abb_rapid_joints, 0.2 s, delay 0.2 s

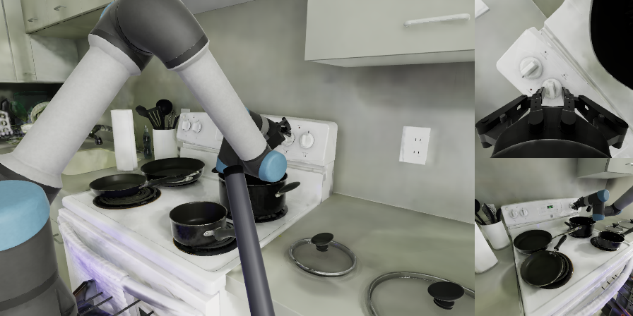R joints -194 -52 103 -212 -77 130, 790 5 211, 95 0 -32, -24 69 -68, 38. Camera -76 -496 378, 75 61 -24, 63 -78 0
MoveAbsJ [-193.5,-52.0,103.2,-211.9,-76.9,129.5], vmax, fine, tool0;
g_MoveTo 38.3;

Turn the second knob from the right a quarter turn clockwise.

MoveAbsJ [-193.5,-54.4,105.6,-212.2,-77.1,129.4], vmax, fine, tool0;
g_MoveTo 38.4;
